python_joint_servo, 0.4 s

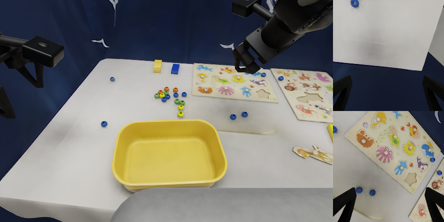R joints -133 48 -112 -107 114 42 12, 444 -154 186, 56 -2 -83, 49 -80 35, 89. L joints -95 106 -73 -128 9 13 -92, 304 341 179, -4 0 -100, -100 -1 4, 90. Torso joints 400. Base. Camera 61 61 390, 70 0 -72, 0 -100 0
right.servo_j([-2.325, 0.839, -1.947, -1.864, 1.982, 0.731, 0.203])
right.gripper.move(0.089)
left.servo_j([-1.655, 1.855, -1.282, -2.233, 0.162, 0.232, -1.602])
left.gripper.move(0.090)
torso.move(0.400)
base.move(0.000, 0.000, 0.000)

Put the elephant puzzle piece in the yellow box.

base.move(0.008, 0.004, 0.002)
